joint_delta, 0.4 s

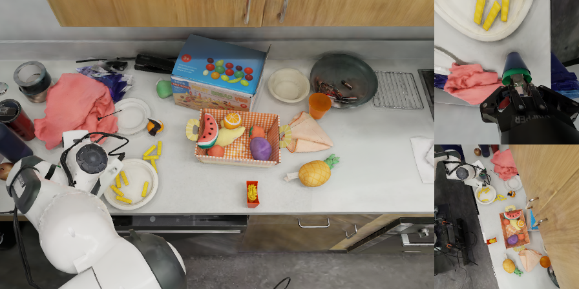R joints 20 23 19 -118 54 168 -79, 556 417 102, 26 53 -80, -89 46 1, 31. Camera 157 -56 1073, 46 2 -89, 4 -100 0

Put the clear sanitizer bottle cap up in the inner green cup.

R499515505510501518496469
